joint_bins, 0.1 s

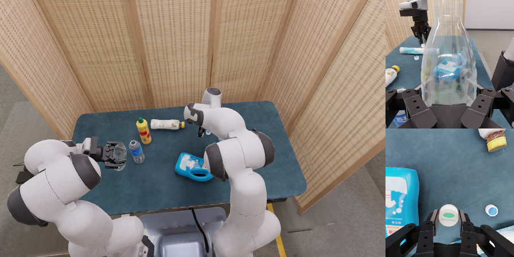R joints 20 20 -10 -115 17 133 -117, 583 -120 152, -4 15 -99, 94 -32 -9, 30. L joints 14 0 21 -142 -56 92 102, 389 270 251, 12 -92 -37, -99 -13 1, 51. Camera -158 -45 1252, 57 -2 -82, -3 -100 1

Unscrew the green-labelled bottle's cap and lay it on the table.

128 137 129 129 127 136 127 1 135 151 125 147 118 117 131 34
